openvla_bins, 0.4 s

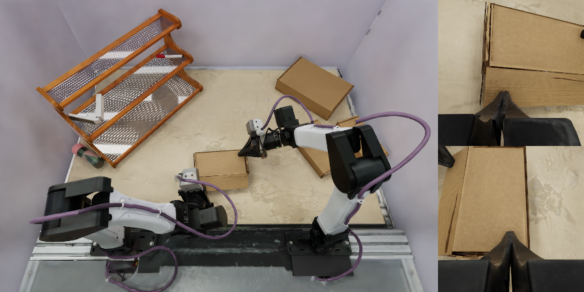R 77 26 890, -95 24 22, -11 -87 49, 0. L -55 139 849, 5 -60 80, 96 -20 -21, 0. Camera 861, 1 -48 -88

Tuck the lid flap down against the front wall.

128 128 128 128 128 128 0 128 128 128 128 128 128 0
